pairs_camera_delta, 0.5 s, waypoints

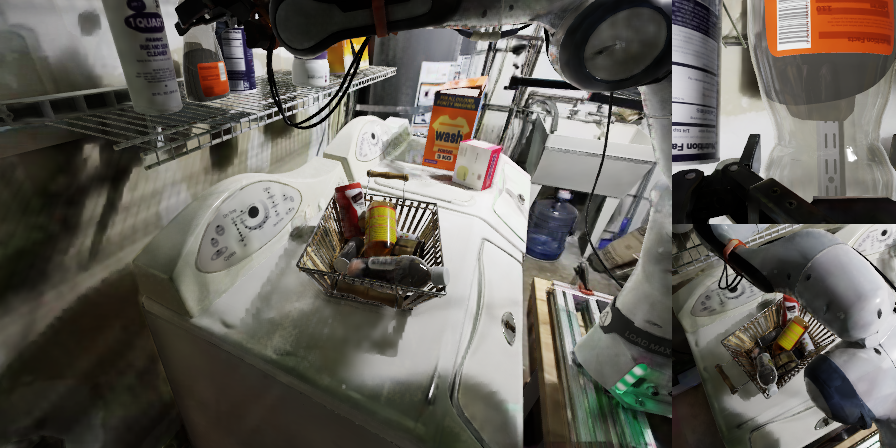R -273 -375 633, -81 16 56, -45 45 -77, 84. Camera 456, 5 -85 -52

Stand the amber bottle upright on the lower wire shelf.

position x=+76 y=+9 z=-39 rotation rx=+8.2 ry=+2.6 rz=-10.1 grip=-1
